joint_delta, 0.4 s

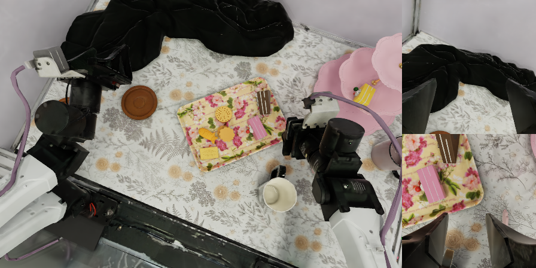R joints 17 86 56 -15 -6 -6, 368 -170 122, 64 32 -70, 44 -90 0, 47. L joints -14 56 24 38 -27 -21, 351 299 258, 96 26 10, 20 -90 39, 86. Camera 153 2 765, 19 8 -98, 36 -93 0

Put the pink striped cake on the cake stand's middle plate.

R531497449564443454501
